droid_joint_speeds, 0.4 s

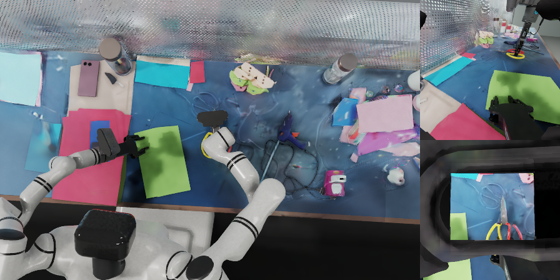R joints 47 89 -136 -70 -116 -69 210, 348 -214 47, 5 2 -100, 19 -98 -1, 34. L joints -8 -107 122 71 101 33 -116, 321 68 17, 36 -61 -71, -86 -52 0, 36. Camera 221 -205 1383, 11 1 -99, 13 -99 0

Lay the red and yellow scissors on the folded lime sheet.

[0.04, 0.12, -0.11, -0.37, -0.21, -0.14, 0.46, 1.00, 0.00, 0.00, 0.00, 0.00, 0.00, 0.00, 0.00, 0.45]
